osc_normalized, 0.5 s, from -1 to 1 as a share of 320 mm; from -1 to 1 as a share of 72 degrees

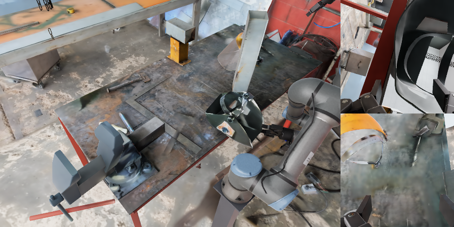R 372 -556 414, 47 1 -88, 0 -100 -1, 87. L 148 110 13, 82 57 8, -26 25 93, 70. Camera -215 1074 1085, 54 -43 -72, -64 -77 -2

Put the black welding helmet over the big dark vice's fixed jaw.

[0.000, 0.000, 0.000, 0.000, 0.000, 0.000, -0.99, 0.083, 0.058, 0.008, 0.003, 0.002, 0.001, 0.33]
